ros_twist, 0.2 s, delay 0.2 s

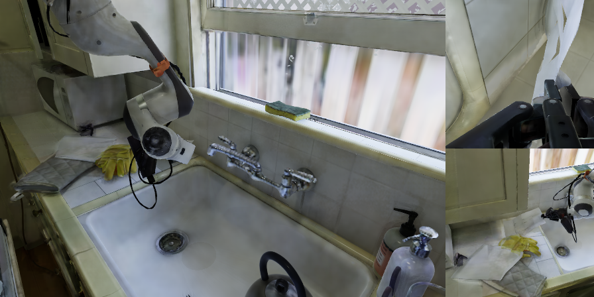R 590 241 106, 49 73 -48, 1 55 83, 9. Camera 169 -542 554, 58 67 -47, 76 -65 1

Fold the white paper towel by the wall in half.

twist: {linear: {x: 0.001, y: 0.002, z: 0.001}, angular: {x: 0.00, y: 0.00, z: 0.00}}
gripper: {position: 0.000}
